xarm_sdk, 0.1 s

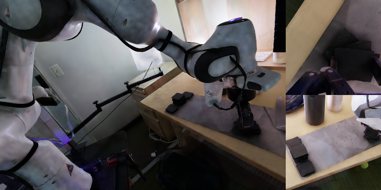R 666 -24 30, 0 0 -100, 51 86 0, 51. Camera 387 -373 457, -1 91 -42, 91 -17 -38
arm.set_servo_cartesian([666.0, -23.8, 30.4, -179.7, 0.1, 149.6])
arm.set_gripper_position(493)

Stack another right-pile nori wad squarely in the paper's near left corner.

arm.set_servo_cartesian([666.7, -23.9, 35.9, -179.7, 0.1, 149.8])
arm.set_gripper_position(108)
